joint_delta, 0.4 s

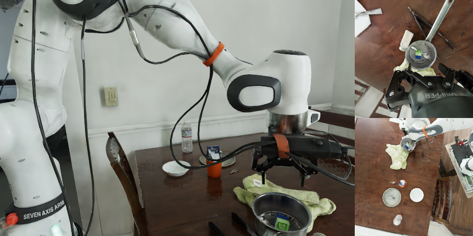R joints -45 23 -1 -111 14 137 -82, 462 -440 178, 15 5 -99, -46 89 -3, 85. Camera -102 -626 493, 69 69 -22, 70 -71 -5

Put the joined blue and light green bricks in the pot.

R497505504510500495502499
